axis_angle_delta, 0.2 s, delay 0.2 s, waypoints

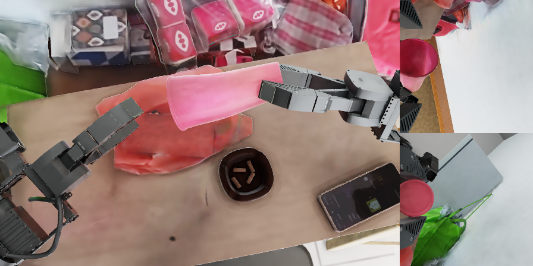R 390 -102 240, 32 95 3, 69 -21 -69, 58. L 383 80 228, 55 -83 -7, -15 -18 97, 108. Camera 168 31 782, 28 -4 -96, -16 -99 0

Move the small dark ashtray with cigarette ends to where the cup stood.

right position: -1.6 -3.5 -1.2; rotation: -1.00 0.03 -0.01 26.5; gripper: 4.2
left position: -2.4 -4.0 -4.7; rotation: 0.66 -0.46 -0.59 27.0
